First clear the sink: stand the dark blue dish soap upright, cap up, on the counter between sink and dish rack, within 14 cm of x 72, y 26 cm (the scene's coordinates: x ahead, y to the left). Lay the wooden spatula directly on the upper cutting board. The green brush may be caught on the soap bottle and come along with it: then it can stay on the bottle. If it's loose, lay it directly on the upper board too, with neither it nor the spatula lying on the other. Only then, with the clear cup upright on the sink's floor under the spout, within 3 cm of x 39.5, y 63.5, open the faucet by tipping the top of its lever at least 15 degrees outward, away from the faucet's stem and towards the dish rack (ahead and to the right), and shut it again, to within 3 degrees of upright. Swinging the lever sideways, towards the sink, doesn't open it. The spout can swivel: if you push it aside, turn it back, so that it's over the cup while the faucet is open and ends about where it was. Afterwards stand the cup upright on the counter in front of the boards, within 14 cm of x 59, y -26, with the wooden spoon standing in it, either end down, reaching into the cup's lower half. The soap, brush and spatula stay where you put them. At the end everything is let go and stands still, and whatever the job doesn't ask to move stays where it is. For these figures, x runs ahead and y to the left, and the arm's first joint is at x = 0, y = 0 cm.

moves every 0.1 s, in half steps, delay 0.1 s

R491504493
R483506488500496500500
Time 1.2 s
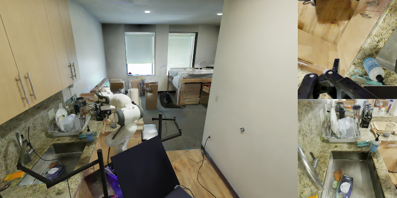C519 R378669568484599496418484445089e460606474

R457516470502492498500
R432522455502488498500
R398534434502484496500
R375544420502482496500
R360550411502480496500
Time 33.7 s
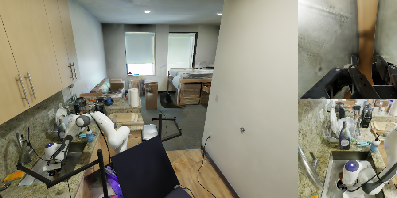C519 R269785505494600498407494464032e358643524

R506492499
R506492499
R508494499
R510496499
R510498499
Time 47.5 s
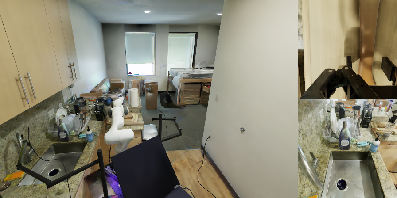C519 R399737707499599511488489599053e415652582

hold
R500488502
R500476504
R498444504
R498414502
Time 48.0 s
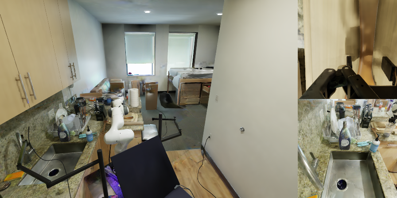C519 R399735707499599512488488599053e415650581

R496376484500492496500
R495348469503482492500
R492356439506464482500
R491378407508452475500
R489412382509442469500
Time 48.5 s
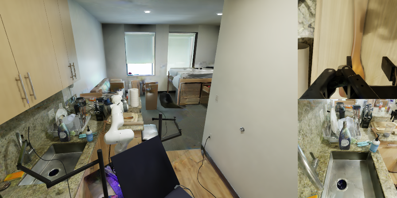C519 R397712705500599515477485596053e415638576

R488434372511436467500
R491452365513434465500
R495462361513432465500
R495464363515430467500
R492458369515430469500
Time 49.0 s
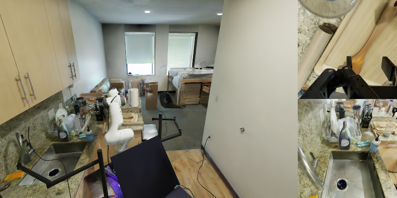C519 R393698685511597523440488579053e414614555

R488458372517428469500
R483462376519428470500
R482488392519436474507
R481512406516442477507
R482520434514456483507
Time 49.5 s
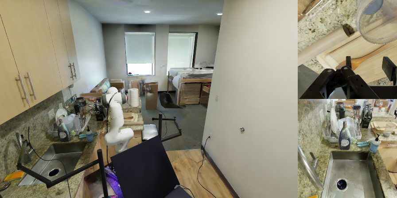C519 R392694663515592535413496548058e420600534

R484520460511466487500
R485506489511478493500
R485492507511486495500
R486484519510490497500
R486480525510492497500
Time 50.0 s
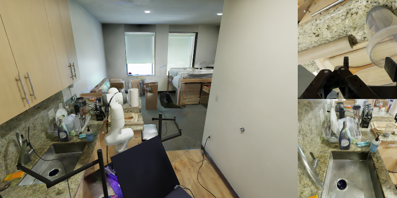C519 R392700652515591538406500535062e423597526

R485480527508494497500
R485480527508494497500
R488482525508496497500
R490486521506498499500
R494492518
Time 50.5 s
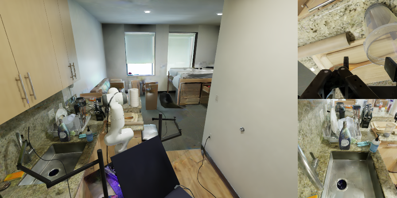C519 R390698654514590542405500532062e423597525

R497498512
R501502510
R501506506
R502508504
R500506504
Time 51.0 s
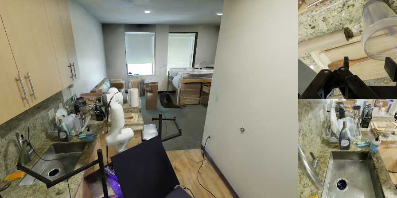C519 R390696655514589543405500532062e423597526

R498504502
hold
hold
hold
hold
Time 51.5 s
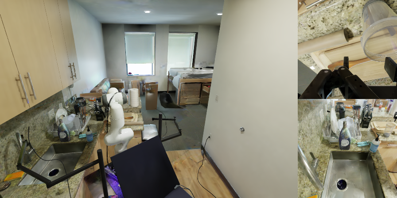C519 R390697656515589543405500532062e423597527

hold
R502508502
R503518508
R503540514
R502560522
R502566520
R501564516
R501554510
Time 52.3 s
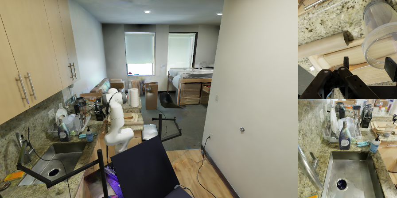C519 R390705657515589542405500532062e421599531

R501546508
R501536506
R504530504
R504520502
R506510503
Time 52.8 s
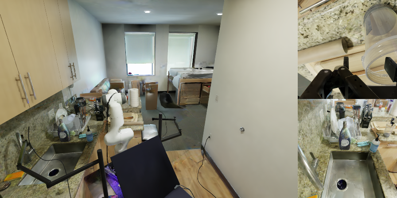C519 R389713658515589542405501532062e419601536

R506504501
R506500501
R506500501
R504500500
R504500498
R502502496
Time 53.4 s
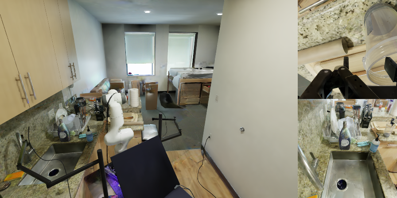C519 R390713659515589543405500532062e419601536

R499504494
R497504494
R497502494
R496500496
hold
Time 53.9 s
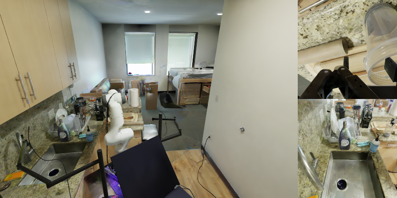C519 R390714659515589543405500532062e419601536

hold
hold
hold
R502498498500500500460
R500498498500500500460
